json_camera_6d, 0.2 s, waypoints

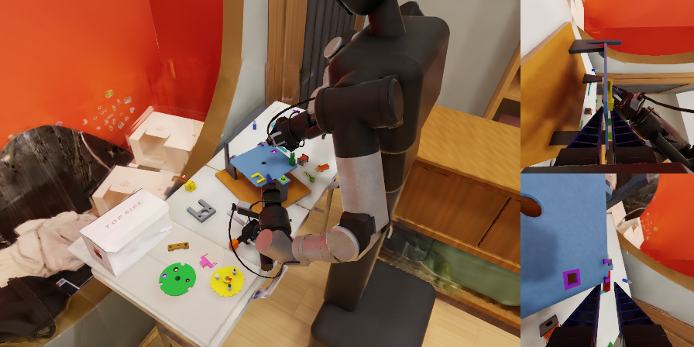R 39 -121 1348, -63 24 74, -43 -90 -7, 26. L 25 17 1203, -15 -67 72, -1 -73 -68, 16. Camera 942, 0 -73 -68
{"right": {"position": [0.039, -0.121, 1.348], "rotation": [-0.650, 0.360, -0.669, -0.430, -0.900, -0.067], "gripper": 0.026}, "left": {"position": [0.025, 0.017, 1.203], "rotation": [-0.989, 0.104, -0.103, -0.006, -0.731, -0.683], "gripper": 0.016}}

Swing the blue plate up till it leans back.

{"right": {"position": [0.061, -0.126, 1.324], "rotation": [-0.652, 0.336, -0.679, -0.458, -0.889, -0.001], "gripper": 0.026}, "left": {"position": [0.030, 0.038, 1.178], "rotation": [-0.990, 0.101, -0.102, -0.004, -0.734, -0.679], "gripper": 0.016}}
